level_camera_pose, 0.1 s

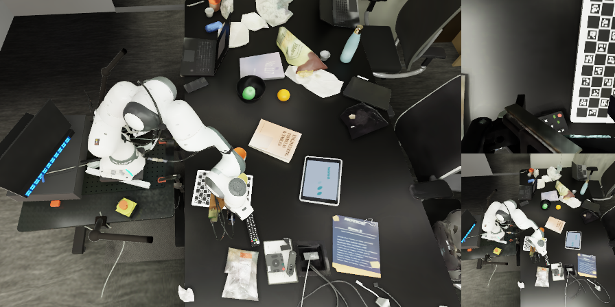R -1 1373 402, -7 100 3, 8 -2 100, 88. Camera 1495, 0 89 46, 100 0 0
R500843351493600503508498600088

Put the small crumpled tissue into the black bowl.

R491852323494600506516495599088
